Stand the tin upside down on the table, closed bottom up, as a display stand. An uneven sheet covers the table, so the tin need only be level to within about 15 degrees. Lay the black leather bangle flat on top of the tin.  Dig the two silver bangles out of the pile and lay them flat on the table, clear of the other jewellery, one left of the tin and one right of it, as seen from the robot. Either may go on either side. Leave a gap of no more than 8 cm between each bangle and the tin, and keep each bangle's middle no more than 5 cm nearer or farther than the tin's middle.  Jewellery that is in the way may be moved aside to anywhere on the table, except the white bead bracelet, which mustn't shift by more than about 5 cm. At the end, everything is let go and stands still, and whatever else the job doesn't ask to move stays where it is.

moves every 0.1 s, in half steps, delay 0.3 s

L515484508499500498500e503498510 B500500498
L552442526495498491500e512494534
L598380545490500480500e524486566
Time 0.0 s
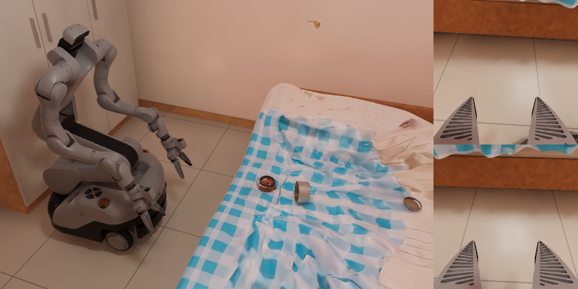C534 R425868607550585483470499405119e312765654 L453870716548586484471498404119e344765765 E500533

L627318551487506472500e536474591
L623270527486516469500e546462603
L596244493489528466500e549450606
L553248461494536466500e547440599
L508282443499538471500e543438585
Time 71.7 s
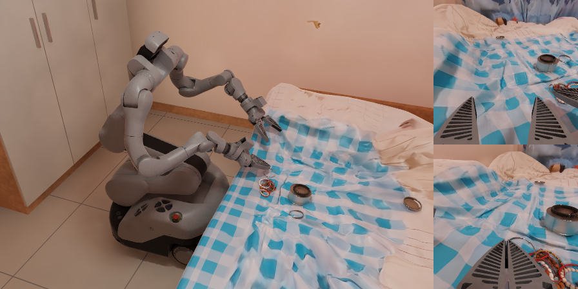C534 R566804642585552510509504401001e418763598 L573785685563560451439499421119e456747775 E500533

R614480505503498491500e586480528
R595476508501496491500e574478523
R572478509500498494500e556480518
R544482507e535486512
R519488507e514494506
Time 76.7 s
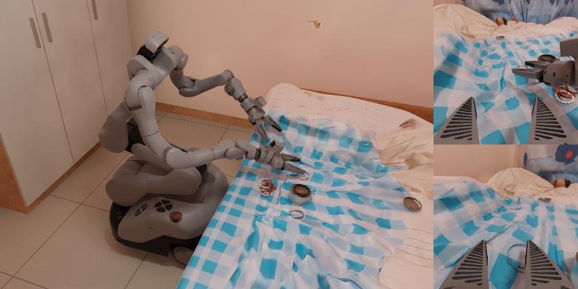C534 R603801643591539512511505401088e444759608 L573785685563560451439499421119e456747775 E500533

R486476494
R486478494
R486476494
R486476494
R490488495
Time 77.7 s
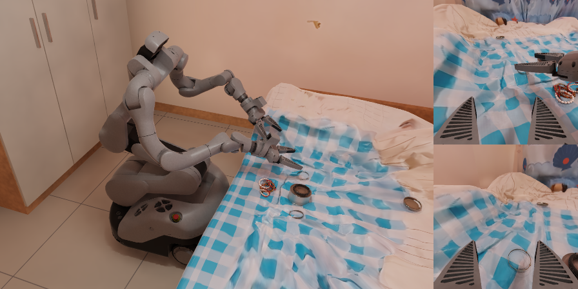C534 R598791642591539512511505401119e440760604 L573785685563560451439499421119e456747775 E500533

R499502498
R499500498
hold
hold
hold
hold
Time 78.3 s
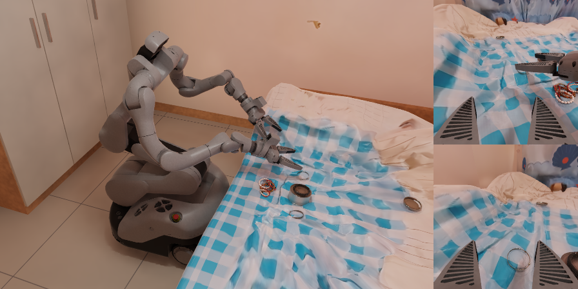C534 R598791641591540512510506401119e440760604 L573785685563560451439499421119e456747775 E500533

hold
hold
hold
hold
hold
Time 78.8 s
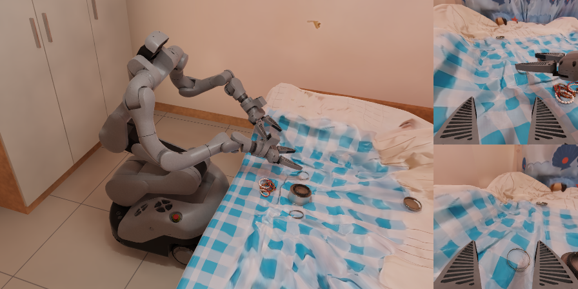C534 R598791641591540512510506401119e440760604 L573785685563560451439499421119e456747775 E500533

hold
hold
hold
hold
hold
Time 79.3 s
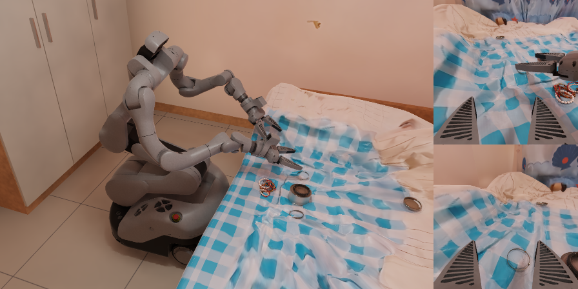C534 R598791641591540512510506401119e440760604 L573785685563560451439499421119e456747775 E500533

done
